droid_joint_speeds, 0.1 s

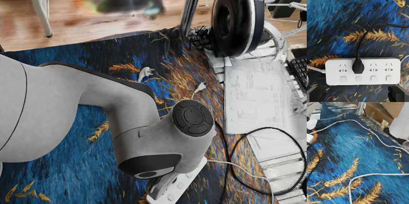R joints -27 34 15 -108 -20 143 -79, 627 -141 140, 4 -6 -100, 82 58 0, 78. Camera 481 -280 820, 17 43 -88, 97 -23 8

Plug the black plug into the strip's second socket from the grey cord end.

[0.05, 0.00, -0.05, 0.00, 0.02, 0.01, 0.00, 0.00]
